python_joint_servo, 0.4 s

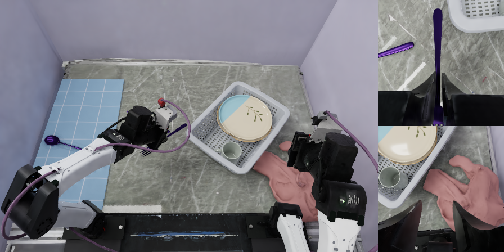R joints -9 33 64 -66 -2 -1, 157 -323 280, 82 -9 -57, -11 -99 -1, 46. L joints -35 76 46 -10 10 7, 283 77 133, 52 -58 -63, -74 -68 1, 7. Camera -171 7 961, 52 -2 -86, -1 -100 2
right.servo_j([-0.151, 0.575, 1.111, -1.144, -0.036, -0.018])
right.gripper.move(0.046)
left.servo_j([-0.611, 1.321, 0.812, -0.179, 0.177, 0.128])
left.gripper.move(0.007)

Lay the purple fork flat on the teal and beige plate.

left.servo_j([-0.798, 1.795, 1.374, -0.221, 0.098, 0.069])
left.gripper.move(0.000)
